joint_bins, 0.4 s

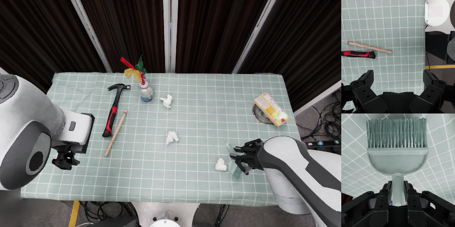R joints 11 -21 -24 -165 47 147 22, 378 -251 164, 28 49 -83, -87 49 0, 20. L joints -1 -40 1 -153 1 111 45, 327 253 301, -3 0 -100, -100 0 3, 85. Camera 206 -22 896, 39 3 -92, 8 -100 1

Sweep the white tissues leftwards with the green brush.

128 127 127 128 127 128 129 0 128 128 128 128 128 128 128 255
